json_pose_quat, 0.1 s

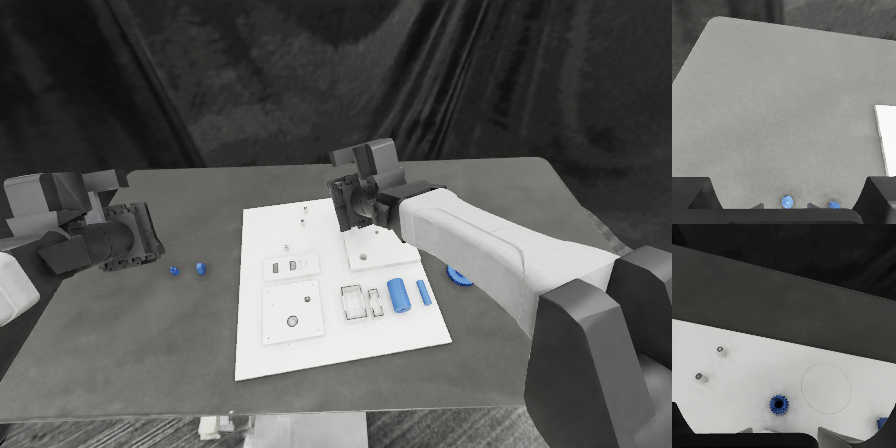R 541 -66 63, 70 24 -67, 32 -95 -1, 56. L 459 328 94, 70 11 -70, 17 -99 0, 38. Camera 157 -11 544, 61 -2 -79, -6 -100 -2
{"right": {"position": [0.541, -0.066, 0.063], "rotation": [0.069, -0.902, -0.148, -0.401], "gripper": 0.056}, "left": {"position": [0.459, 0.328, 0.094], "rotation": [0.030, -0.920, -0.077, -0.384], "gripper": 0.038}}

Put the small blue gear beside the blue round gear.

{"right": {"position": [0.540, -0.063, 0.061], "rotation": [0.068, -0.901, -0.154, -0.400]}}
